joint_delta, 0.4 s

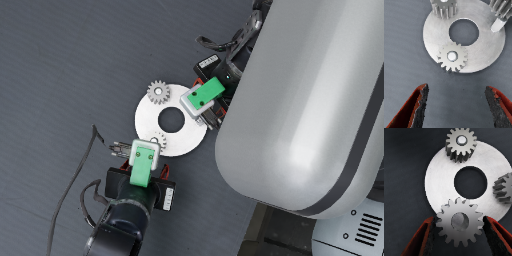R joints -3 143 -30 -67 -85 46, 241 -65 65, 29 43 -86, 85 -53 2, 42. L joints -10 136 -44 41 56 -13, 290 69 75, 9 -58 -81, -99 -15 0, 51. Camera 189 119 960, 6 -16 -99, -93 -36 0

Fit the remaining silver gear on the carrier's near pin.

R493502496490512492488 L500500500500500500501
